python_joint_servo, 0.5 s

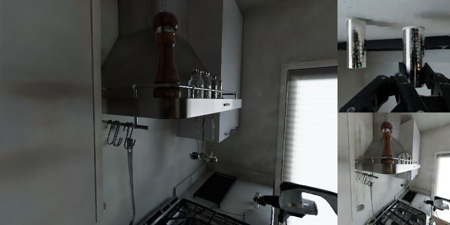R joints 86 -92 -107 -105 14 187 -108, 680 -377 84, 93 11 -34, -11 99 3, 31. Camera 11 718 796, 87 -48 -8, -48 -88 0
arm.servo_j([1.510, -1.611, -1.874, -1.827, 0.241, 3.257, -1.879])
arm.gripper.move(0.031)

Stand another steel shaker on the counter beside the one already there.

arm.servo_j([1.535, -1.645, -1.896, -1.759, 0.213, 3.205, -1.910])
arm.gripper.move(0.000)
